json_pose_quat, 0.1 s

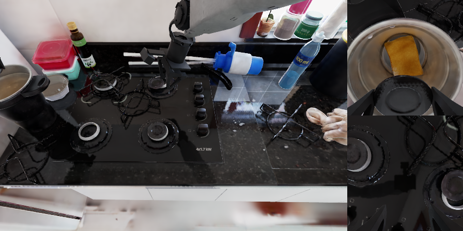R 596 84 140, -12 32 -94, 93 37 1, 51. L 528 565 232, -4 -8 -100, -93 37 1, 65. Base. Head 0 54. Camera 160 59 543, 59 0 -81, 0 -100 0
{"right": {"position": [0.596, 0.084, 0.140], "rotation": [0.143, -0.553, -0.814, -0.102], "gripper": 0.051}, "left": {"position": [0.528, 0.565, 0.232], "rotation": [0.041, 0.563, -0.825, 0.022], "gripper": 0.065}, "base": [0.000, 0.000, 0.000], "head": [0.000, 0.947]}

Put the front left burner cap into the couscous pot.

{"right": {"position": [0.600, 0.116, 0.142], "rotation": [0.147, -0.540, -0.823, -0.102], "gripper": 0.052}, "left": {"position": [0.530, 0.568, 0.214], "rotation": [0.043, 0.563, -0.825, 0.020], "gripper": 0.024}}
